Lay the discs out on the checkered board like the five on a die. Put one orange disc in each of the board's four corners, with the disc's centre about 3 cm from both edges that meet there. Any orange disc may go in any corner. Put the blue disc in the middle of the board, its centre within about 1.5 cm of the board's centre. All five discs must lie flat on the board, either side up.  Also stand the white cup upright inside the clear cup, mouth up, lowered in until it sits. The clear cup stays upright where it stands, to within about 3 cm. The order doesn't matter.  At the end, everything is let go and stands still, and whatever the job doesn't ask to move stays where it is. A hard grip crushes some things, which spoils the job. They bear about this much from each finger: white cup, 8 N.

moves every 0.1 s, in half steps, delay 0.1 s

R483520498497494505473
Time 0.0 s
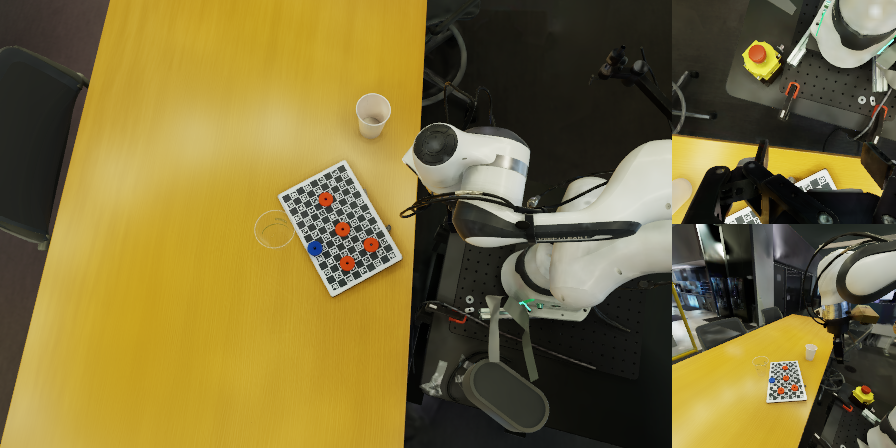C573 R568787353531595507501507400084e659694317

R464540496497490510473
R430576493495484515476
R405606489492482516486
R388630488490480515500
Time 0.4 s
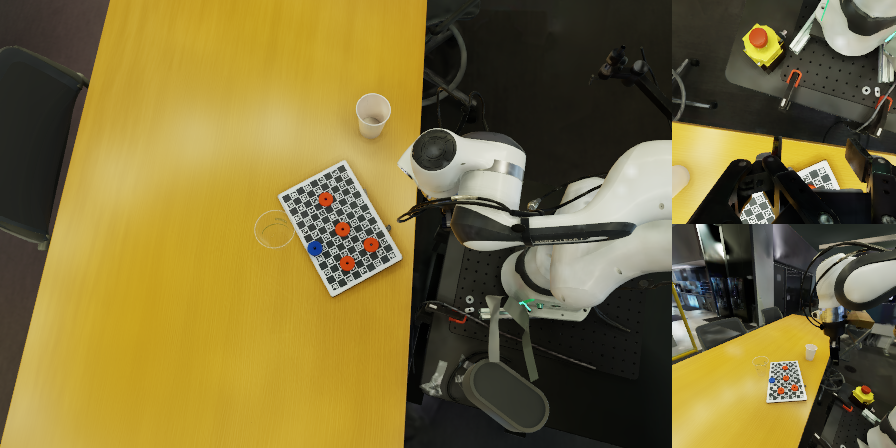C573 R560794352524597509506508400056e653691319

R378642485489482514500
R372648484489482513500
R369650485489482513500
R373644487489482513500
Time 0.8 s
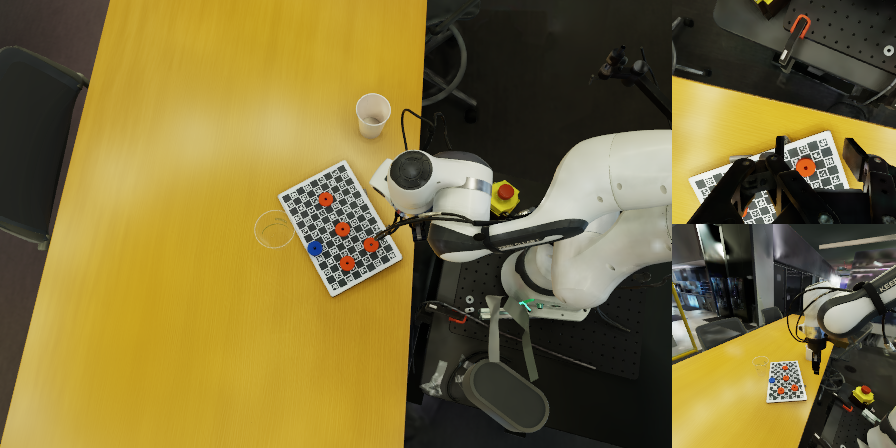C573 R543814350514599508514506401056e634686325

R376634489489482513500
R394608493490484511500
R412588497491488509500
R439554501493492505500
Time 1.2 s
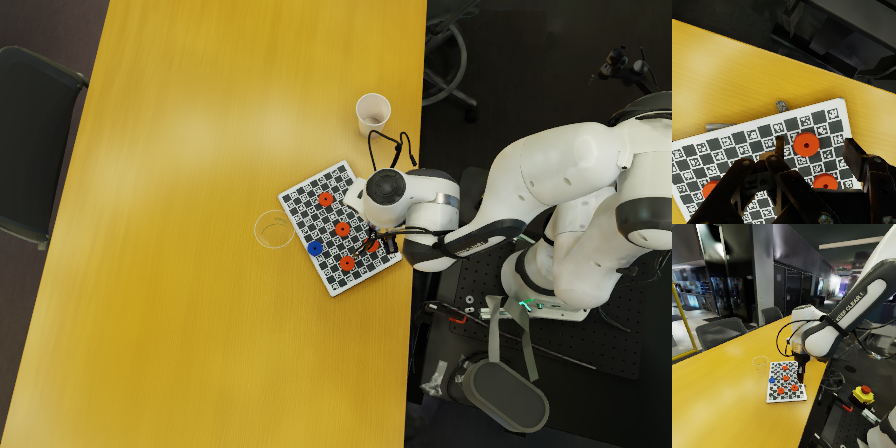C573 R530831348508600505522504402056e611685330

R458528504496496505500
R473510505
R480500504
R486498502
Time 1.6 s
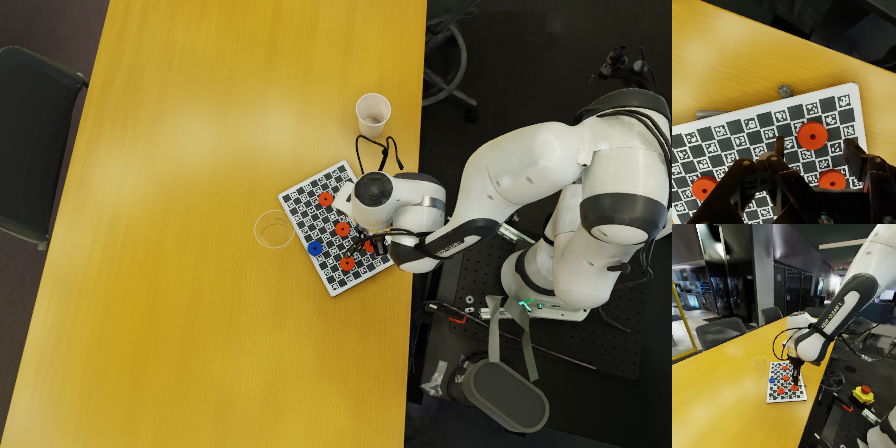C573 R526835348508600504523503403056e603686331

R487498500
R488498501
R493500501
hold
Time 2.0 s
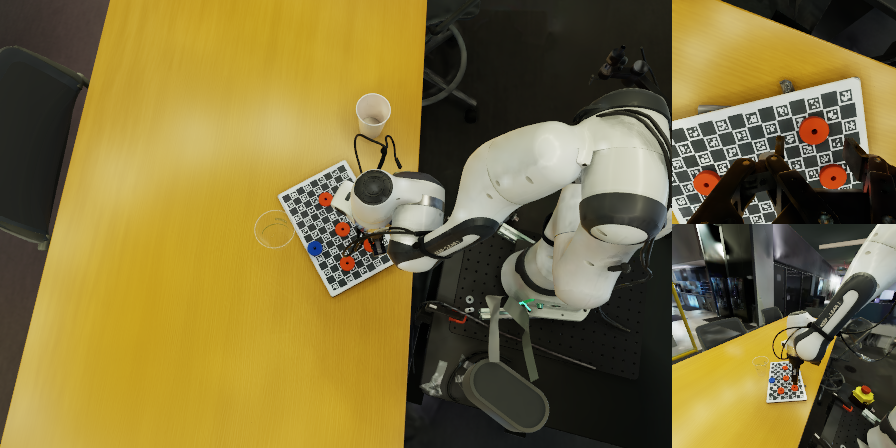C573 R525834348506600504524502403056e602686331

hold
hold
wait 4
R502520492
R502536487
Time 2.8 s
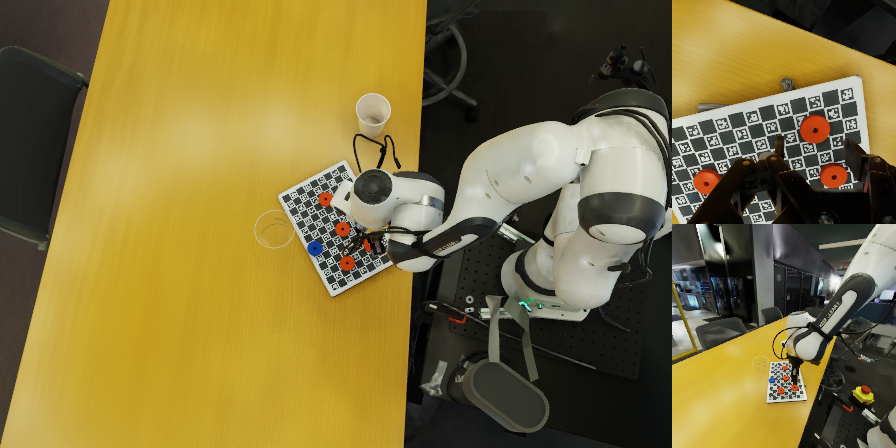C573 R524835348506600504524502403056e601686331

R503548484
R505544485
R508540488
R506532492
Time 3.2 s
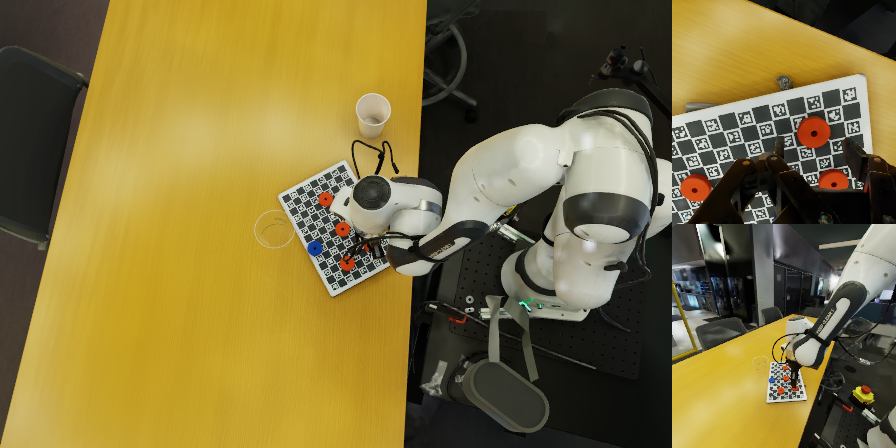C573 R524840347506600503525502403056e597688332

R505528494
R504524495
R504520495
R505518498
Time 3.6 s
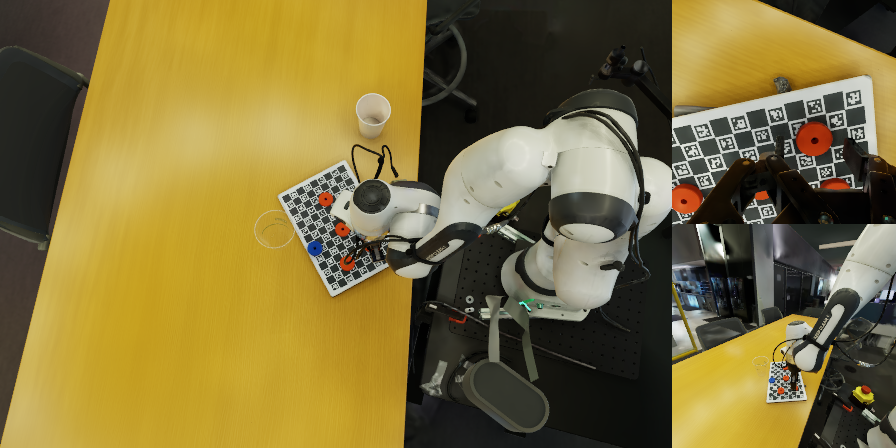C573 R524845346506600503525501403056e592689333

R505518498
R505518498
R505514498
R503508499
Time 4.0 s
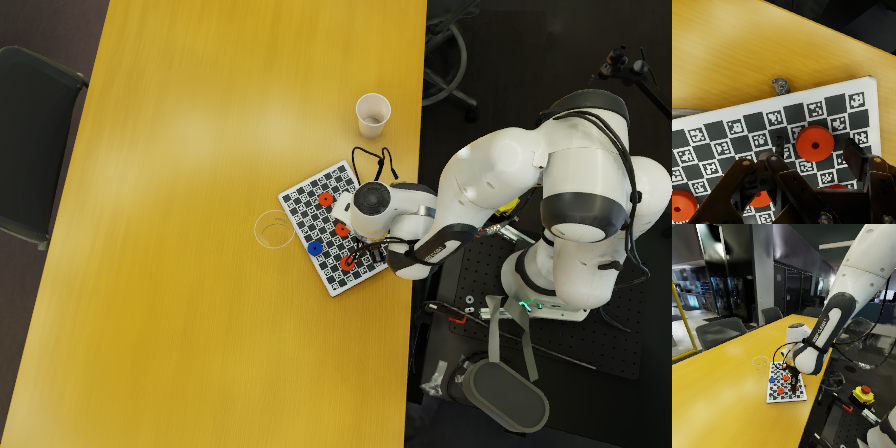C573 R525847346506600503525501403056e590690333

R503504499
hold
hold
hold
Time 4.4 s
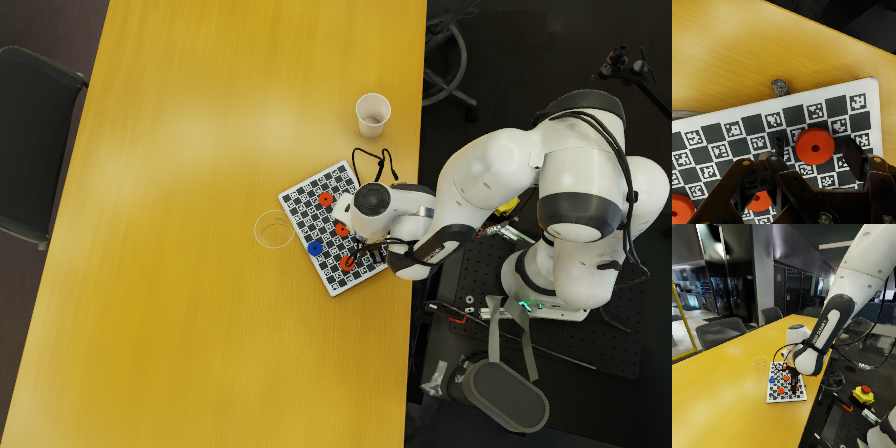C573 R525848346506600503525501403056e589690333

hold
hold
hold
hold
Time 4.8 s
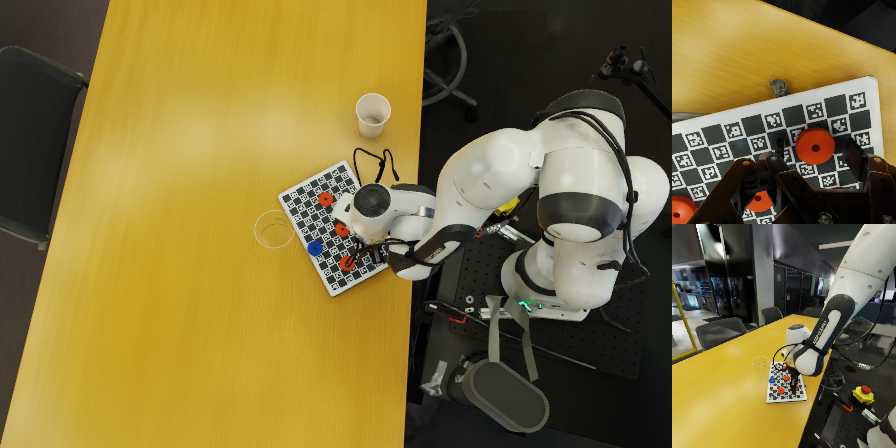C573 R525848346506600503523502403056e589690333

hold
R503498499501498498460
R503498499501498498460
R503498499499500497460
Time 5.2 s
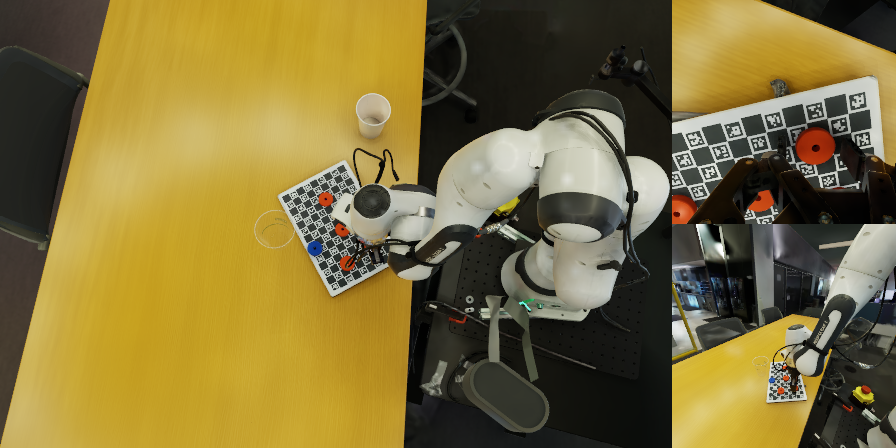C573 R525848346506600504524502403042e589690333

R503498499498500499460
R503498499498500499464
R503498499498500499464
R503498499498500499464
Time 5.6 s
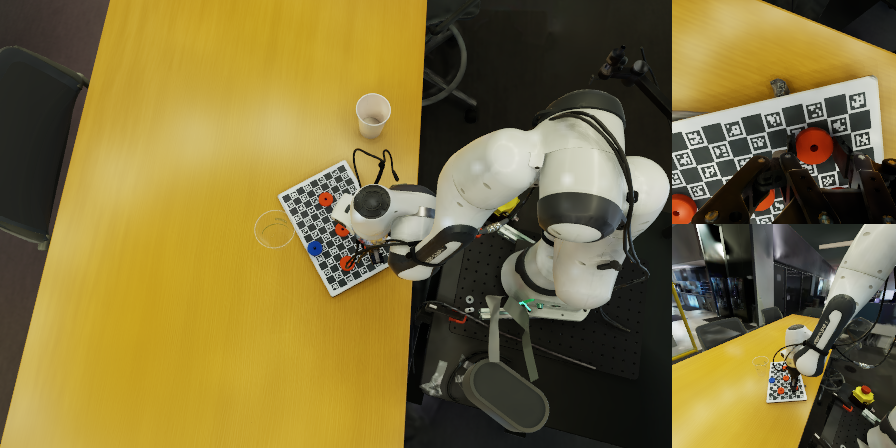C573 R525848346506600504524502403036e589690333

R503498499
R503498499
R503498499
R503498499
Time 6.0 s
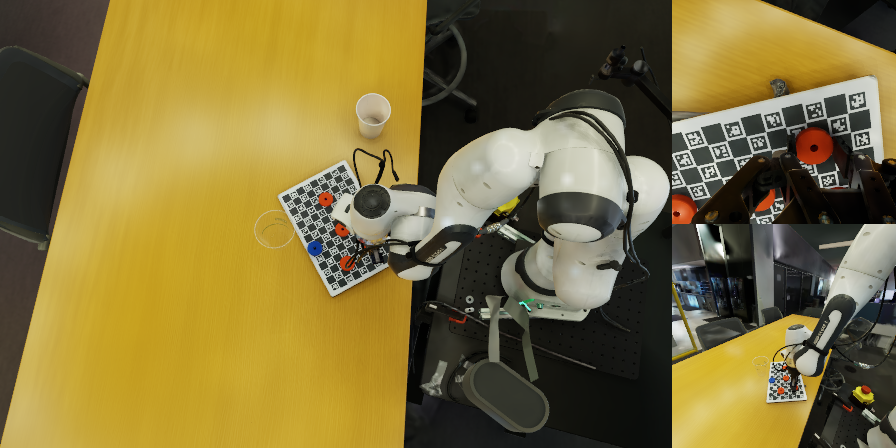C573 R525848346506600504523502403036e590690333

R503478499
R504458497
R523444485
R544436470
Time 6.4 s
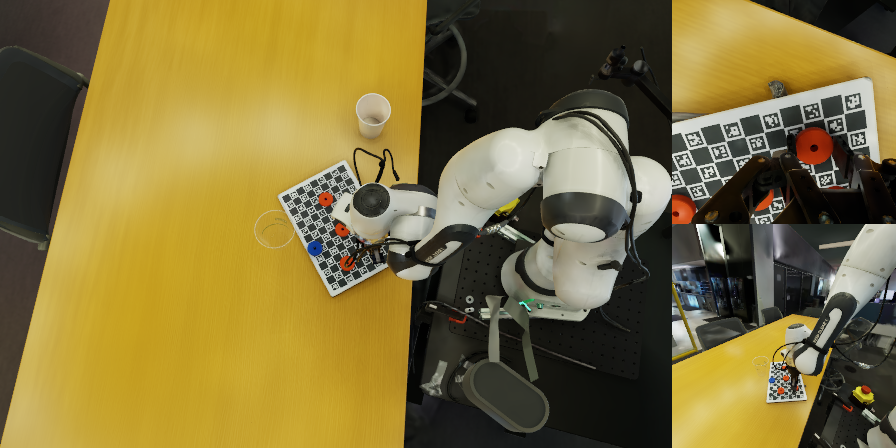C573 R525846346507600503524501403036e592690333

R554466466
R561496467
R546520478
R527532486
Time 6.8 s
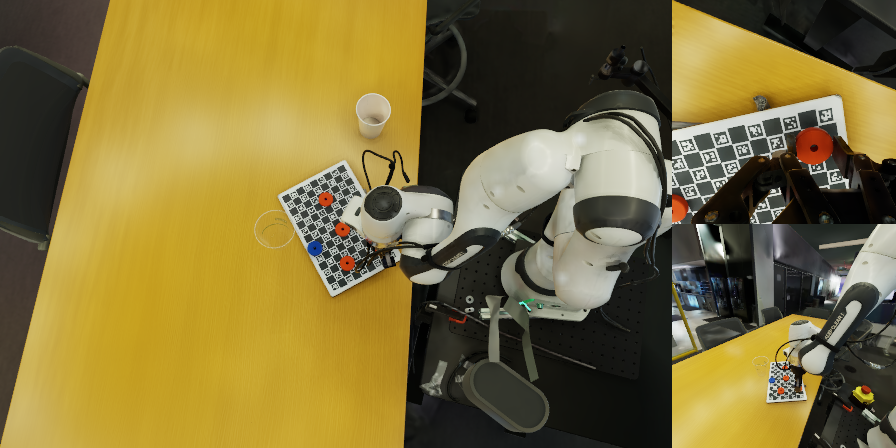C573 R532842342508600503525501403036e600687331

R506532492503504504490
R495530496503504504490
R490524497503502504490
R487518498504502506490
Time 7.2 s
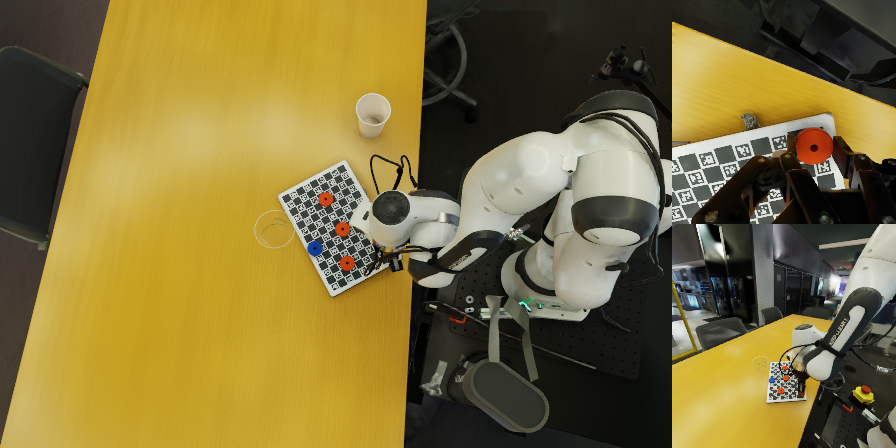C573 R536845341509600502525500403036e599687331

R487512498504502506490
R487508500504502506490
R489508499
R489506499
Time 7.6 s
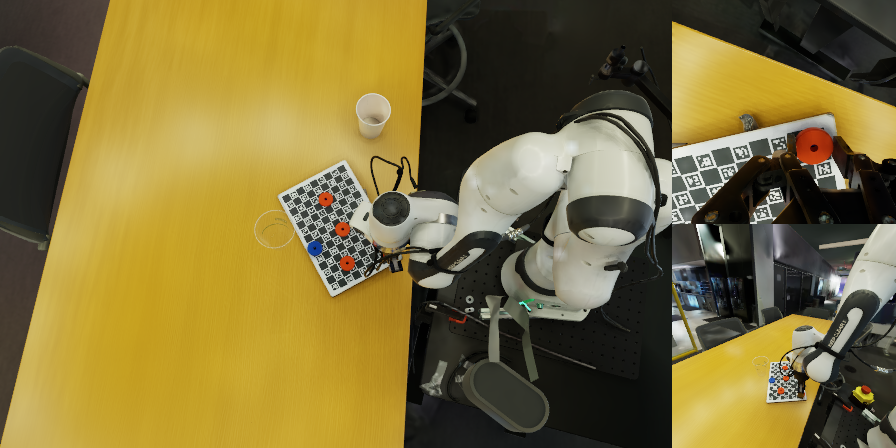C573 R536846340508600502524500403036e598687331

R492508498
R496506500
R497504501
hold
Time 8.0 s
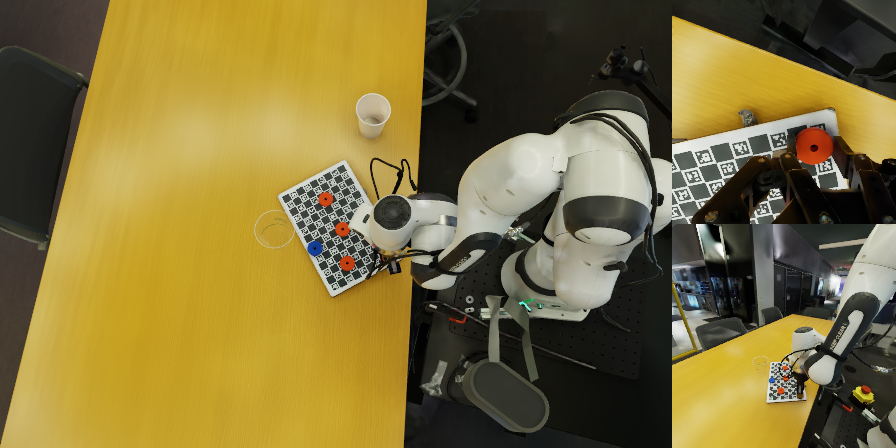C573 R534847340506600504524502403036e596688331

hold
hold
hold
hold
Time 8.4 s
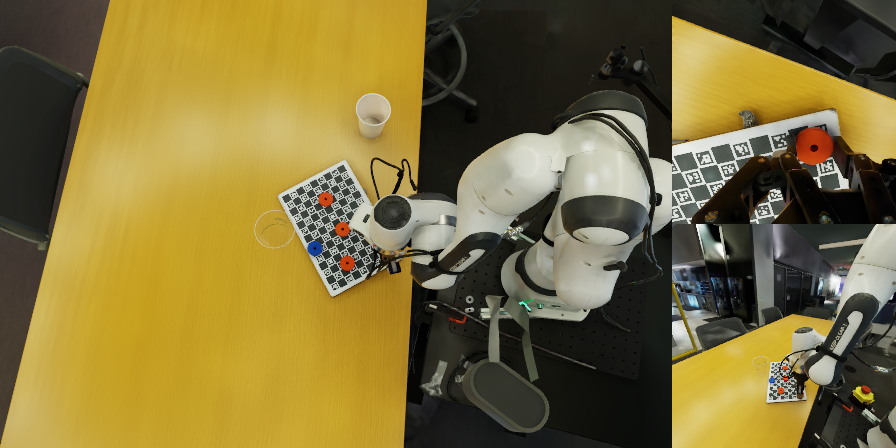C573 R534847340506600504524502403036e596688331

hold
R500498500500500500520
R500498500500500500520
R500498500500500500520
R500498500500500500512
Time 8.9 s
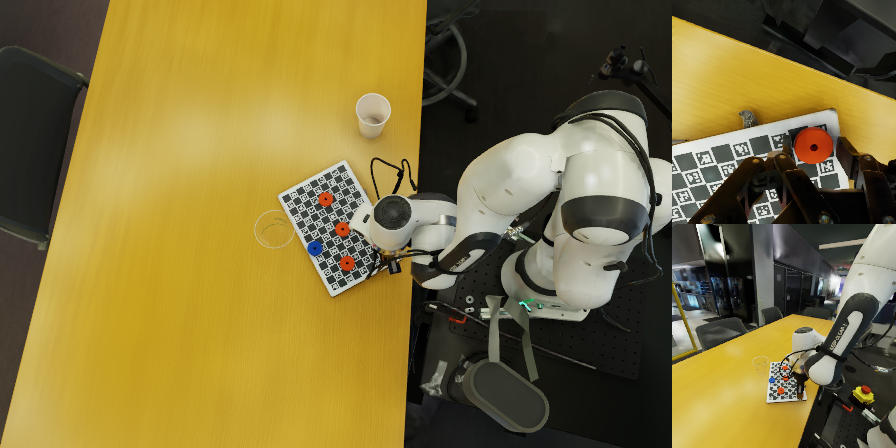C573 R534847340506600504524502403053e596688331

hold
hold
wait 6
R497476501501496498500
R496454500501494498500
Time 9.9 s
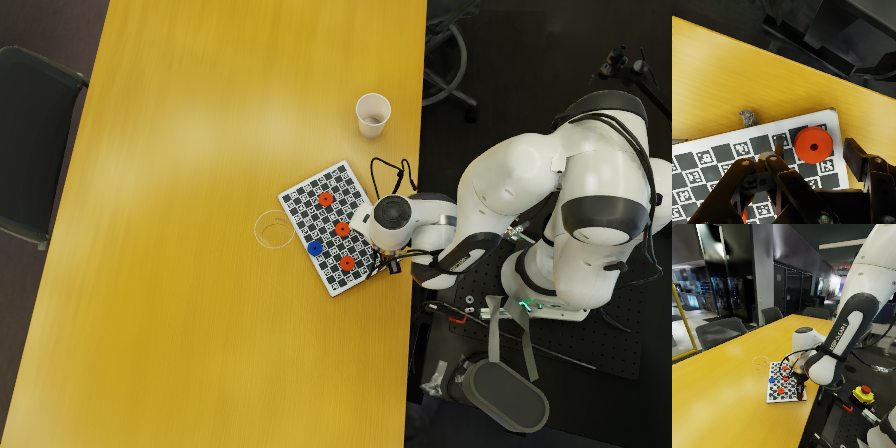C573 R534847340506600504524502403057e597688331

R468436516499486497500
R441424529497478496500
R406444552497474496500
R380470568495472496500
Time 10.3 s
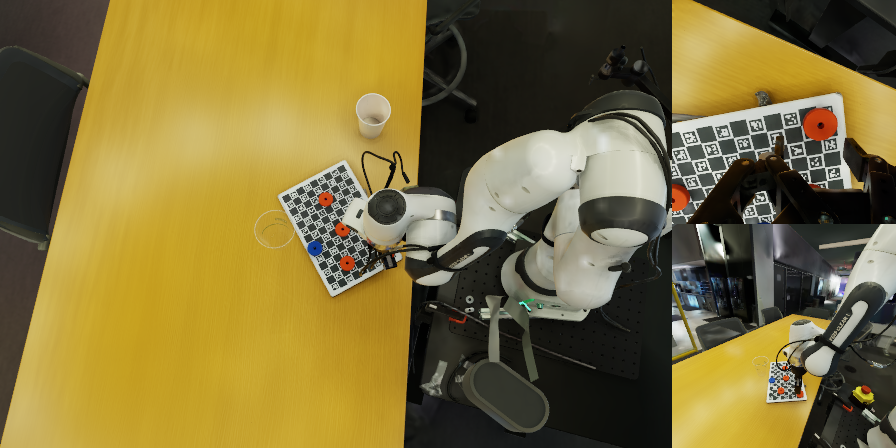C573 R527837344504600505531504405057e600687331

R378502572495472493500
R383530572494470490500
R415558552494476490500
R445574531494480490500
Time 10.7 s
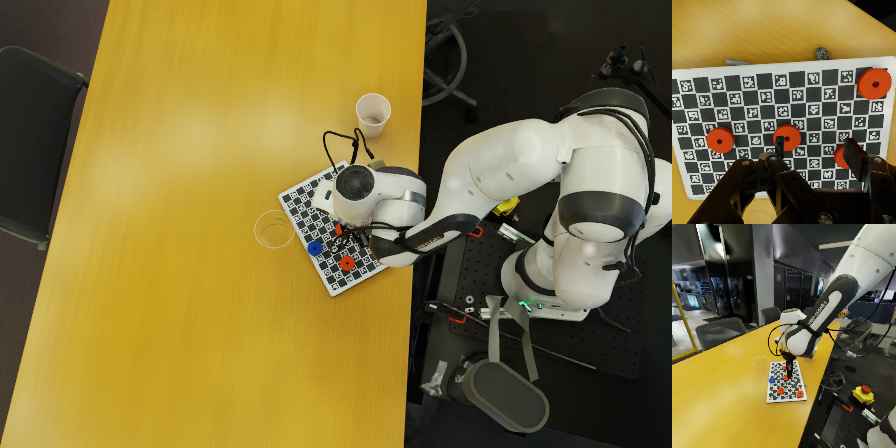C573 R510835354503600506543504410057e593689333

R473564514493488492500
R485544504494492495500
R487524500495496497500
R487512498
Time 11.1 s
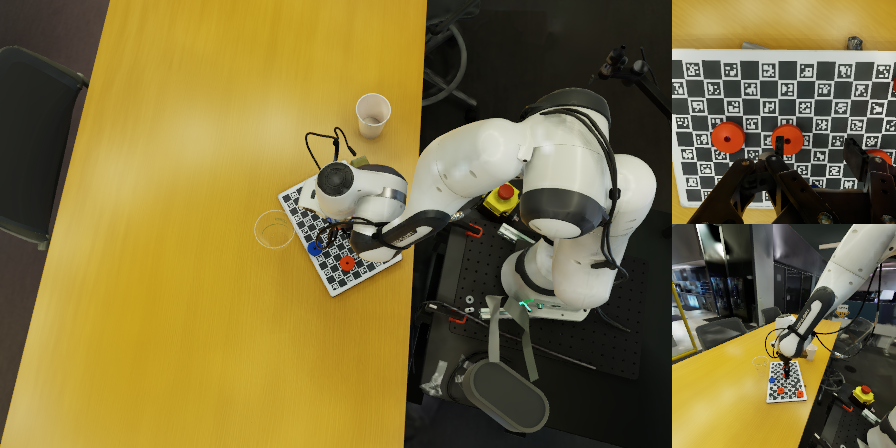C573 R508841356507600506547502412057e585693335

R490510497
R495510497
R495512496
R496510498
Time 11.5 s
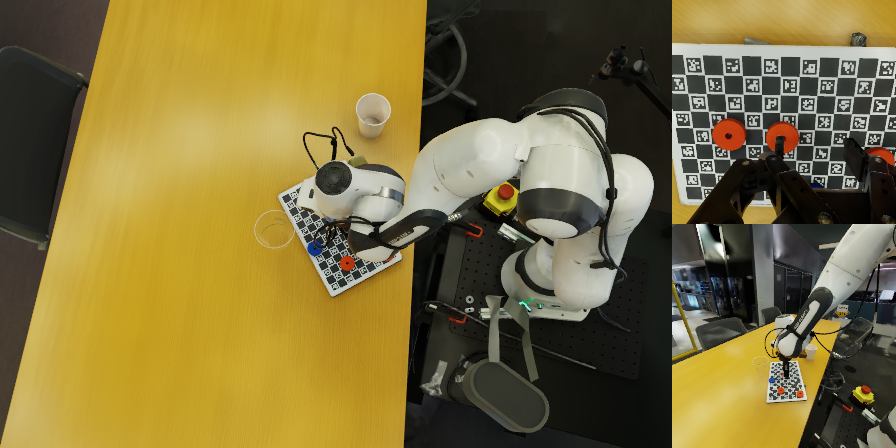C573 R507842356507600504548501412057e584693335

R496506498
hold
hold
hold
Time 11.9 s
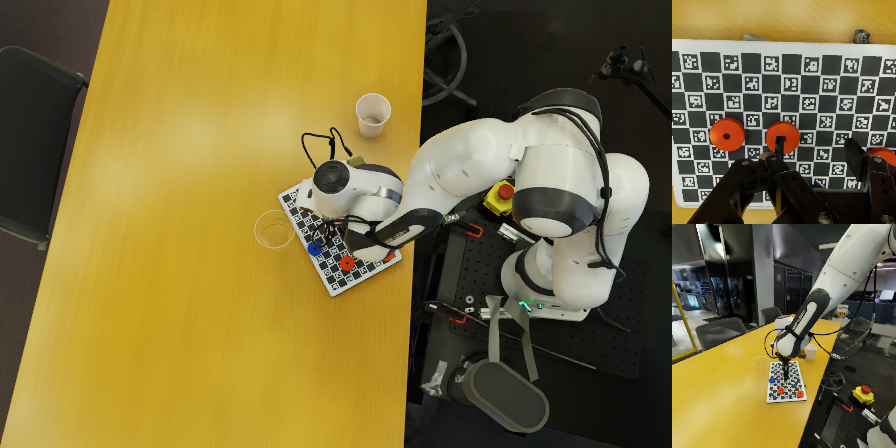C573 R507843356507600504548500412057e582694336

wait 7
R500498504500486500500
R496498507497472501500
R494498513497460501500
R489498517497454501500
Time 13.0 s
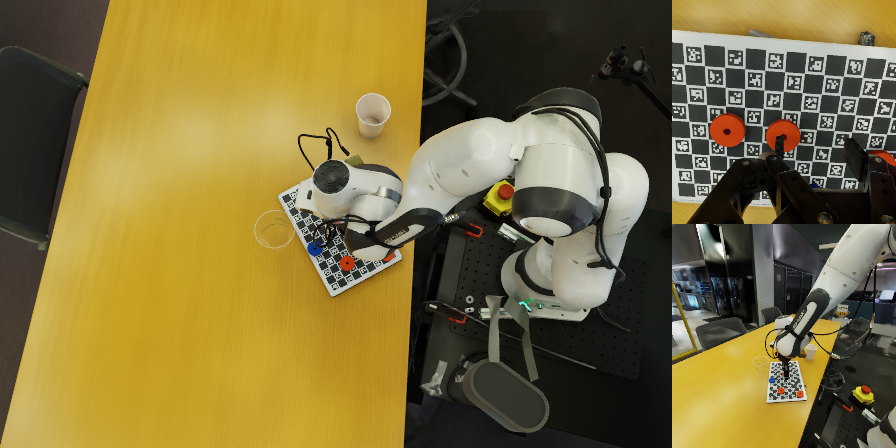C573 R506843357507600503557499418057e582694336

R486500520498452499500
R486502520498450499500
R486506520498450499500
R487510518497450496500
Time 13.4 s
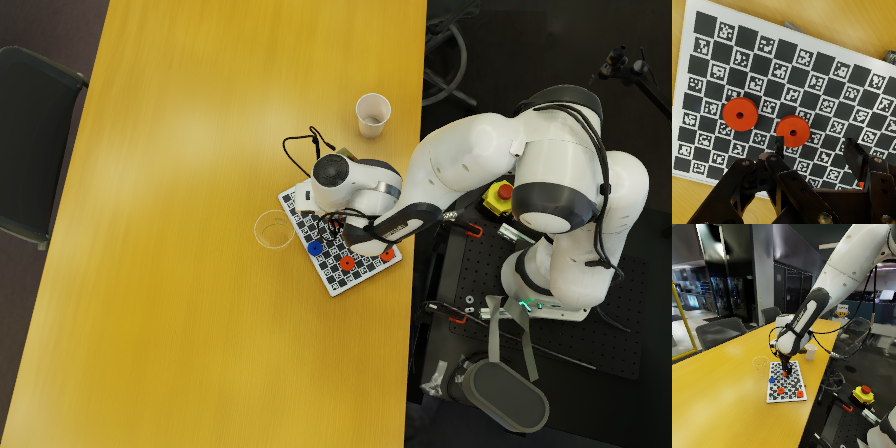C573 R505842359505600503575498433057e582694338

R489514519497450496500
R489516517499450497500
R490522515500460496500
R492524512502472496500
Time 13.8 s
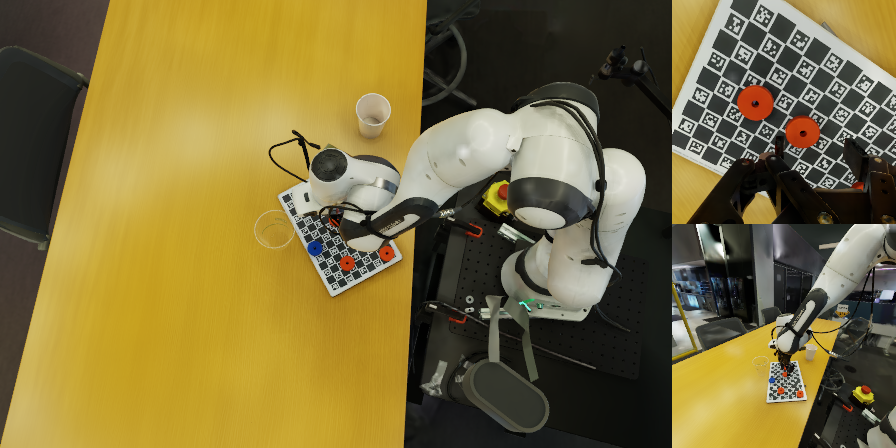C573 R504843361505600502588497452057e581695339

R492526512502482496500
R493524510501488498500
R495526511503492499500
R495526511503494499500
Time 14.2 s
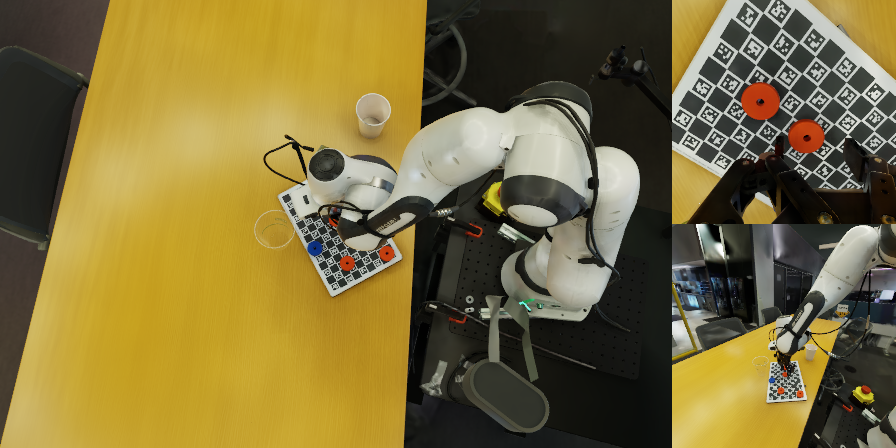C573 R504845362506600502590495457057e579696340

R494526508504494500500
R492520507504494502500
R492516507504496502500
R492512507
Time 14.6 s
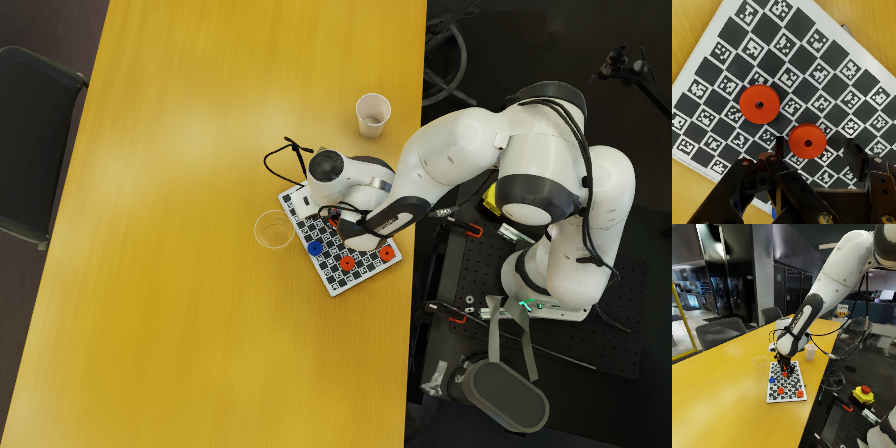C573 R504847362506600502591495458057e578697341

R494508508
R494508508
R494508508
R495508506
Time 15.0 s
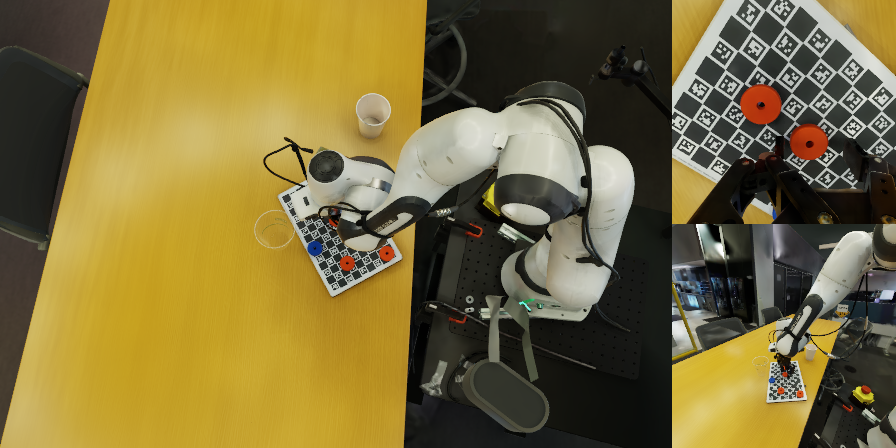C573 R503847362506600502591495459057e578698341

R496506505
R496504503
hold
hold
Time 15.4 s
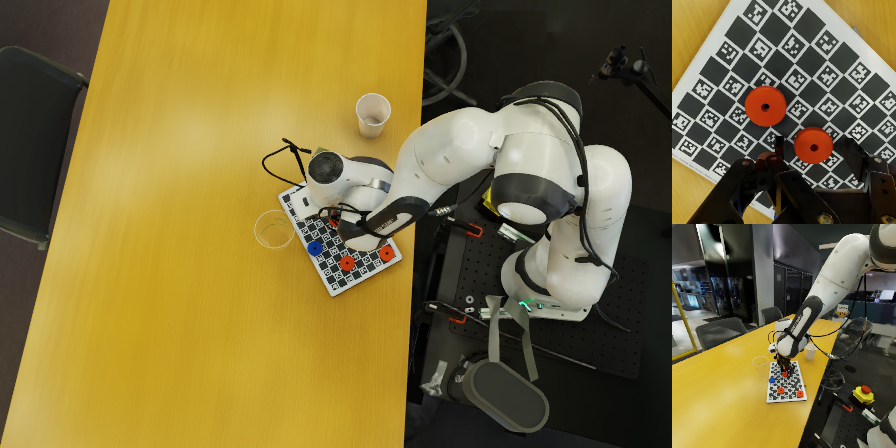C573 R503848363506600503592496460057e577698342

hold
hold
hold
R503498499500500500460
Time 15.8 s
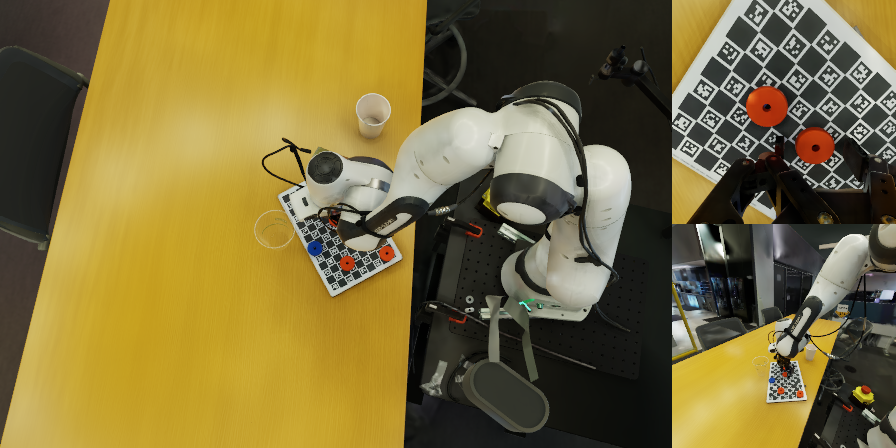C573 R503848363506600503591496460057e577698342

R503498499500500500460
R503498499500500500460
R503498499500500500460
R503498499500500500465
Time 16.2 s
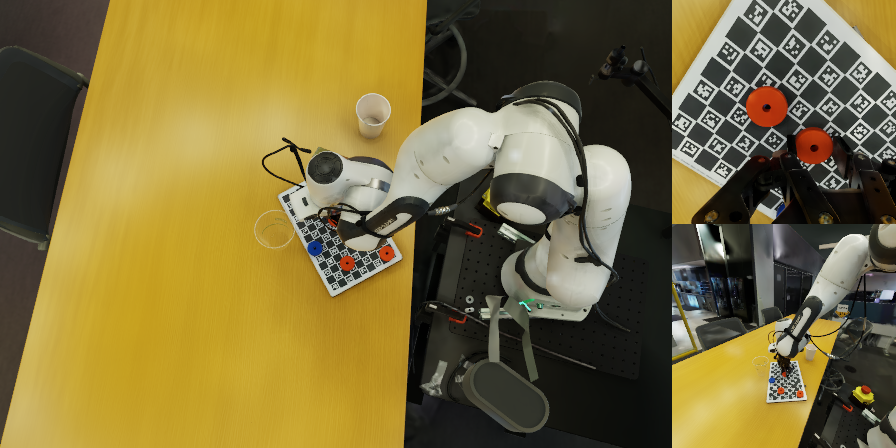C573 R503848363506600503591496459036e577698342

R503498499500500500465
R503498499500500500465
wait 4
R498474499
R496448498500502500490
R458436517500506500490
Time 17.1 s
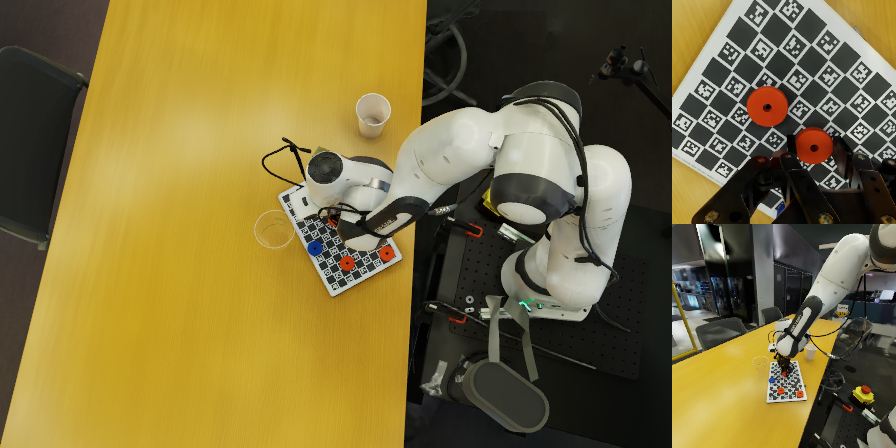C573 R502847363505600504591497459036e577698341

R424430532499510497490
R383452552499512497490
R354478567497514496490
R363522562495516496490
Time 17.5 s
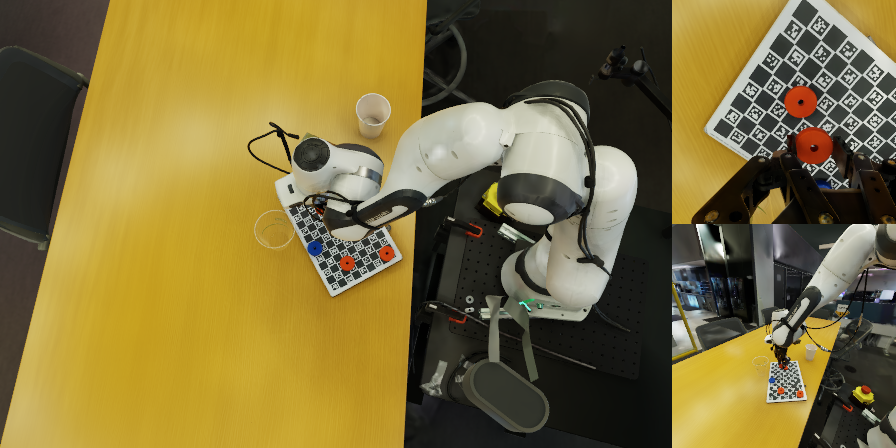C573 R490836369503600506590500456036e576699342

R380560555494516495490
R420582532494514495490
R450584516494512495490
R472568502494508495490
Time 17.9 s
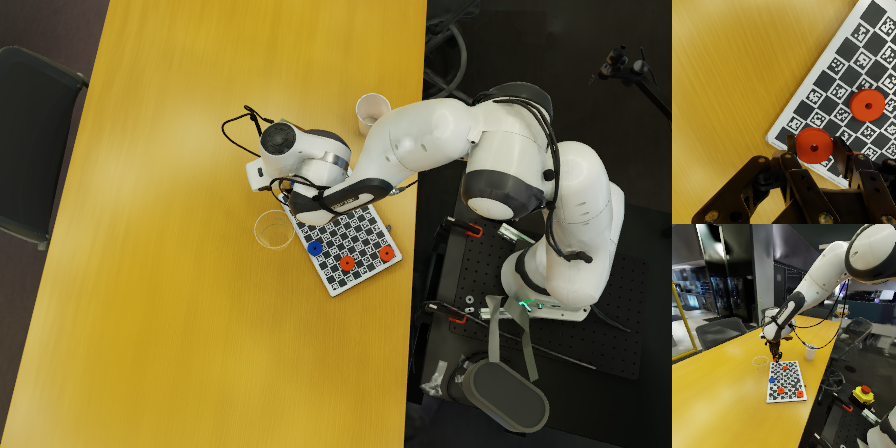C573 R477843377504600505587499450036e567707346

R481548497495506497490
R482526496
R484514497
R484508497
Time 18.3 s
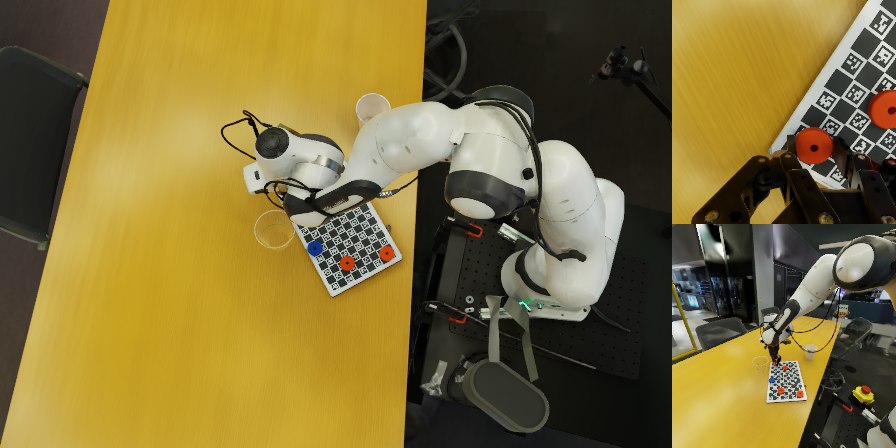C573 R476848377506600505586497449036e563711348

R487506496
R487508496
R491508496
R493508496
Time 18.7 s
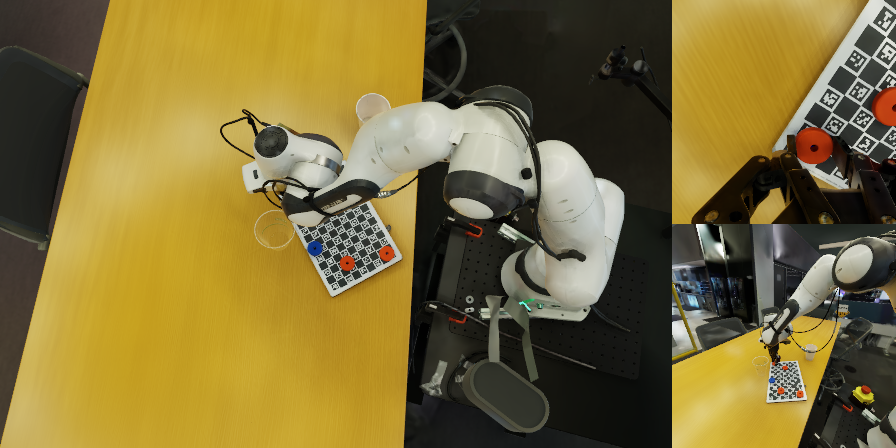C573 R475848377505600504585498448036e563712348

R497506496
hold
hold
R502496501
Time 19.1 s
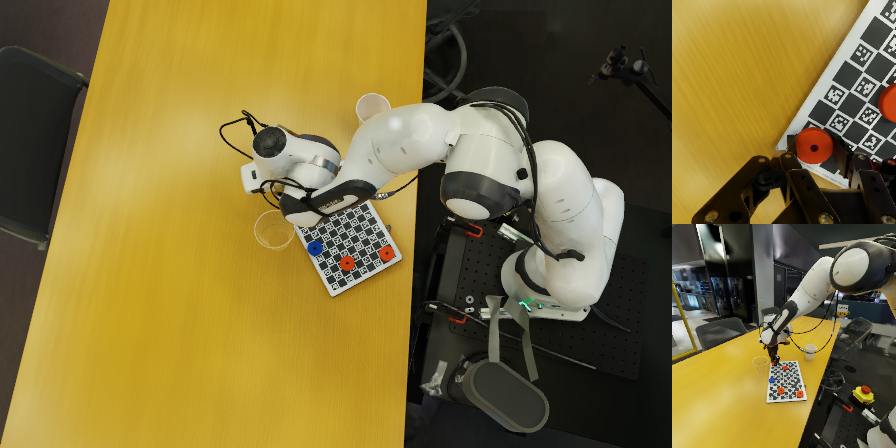C573 R474850376505600503585497447036e562713348

R502496501
R504496502
R504498500
R504498500
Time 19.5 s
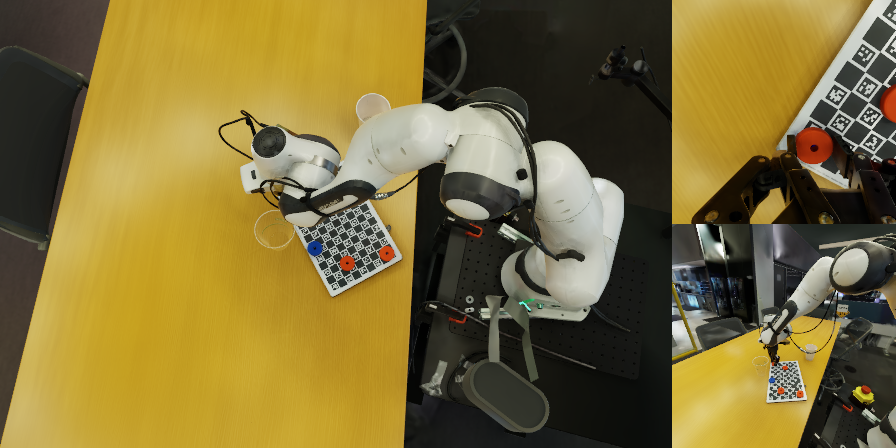C573 R474850377505600503585497448036e562713348

R504498497
R504498497
R504498497501500498521
R504498497501500498521
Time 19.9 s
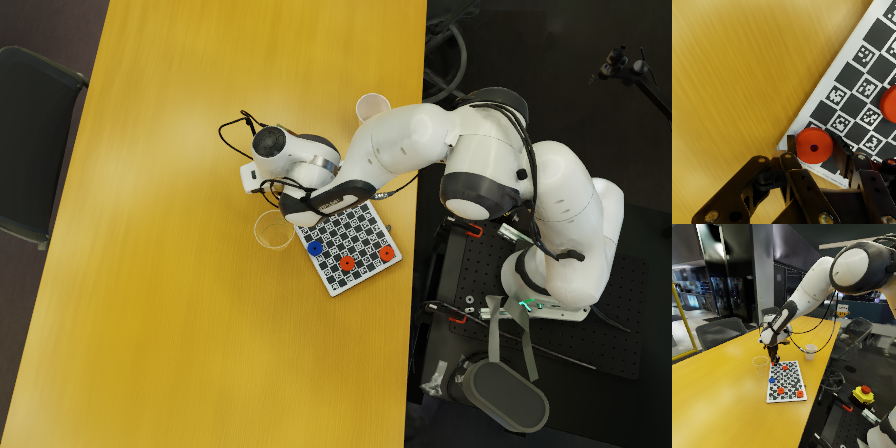C573 R474850377505600503585497448036e562713348

R503496499501500498521
R502496501500500500512
R501496503
R501496503
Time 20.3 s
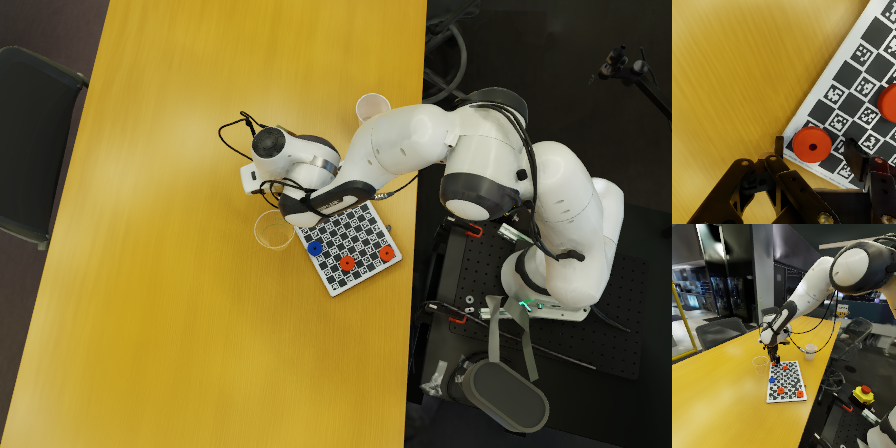C573 R474850376506600503585497448056e562713347

hold
hold
hold
hold
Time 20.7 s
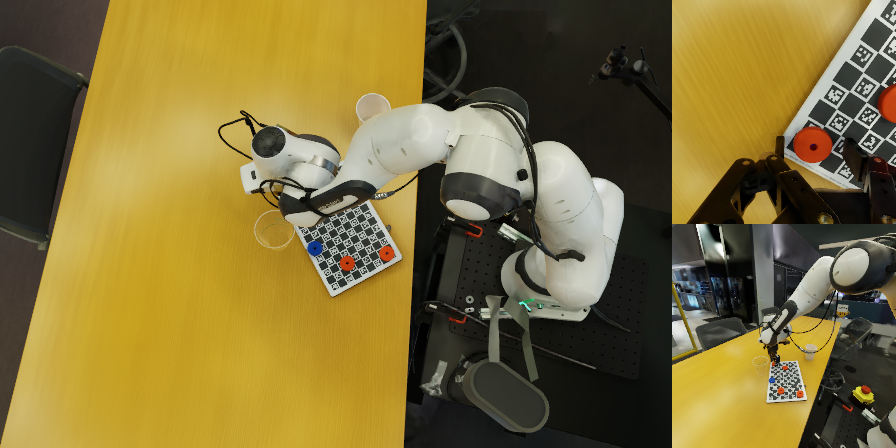C573 R474849376505600503585497448056e562713347

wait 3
R501476498
R499450497
R512410479500512500500
R525382459502526501500
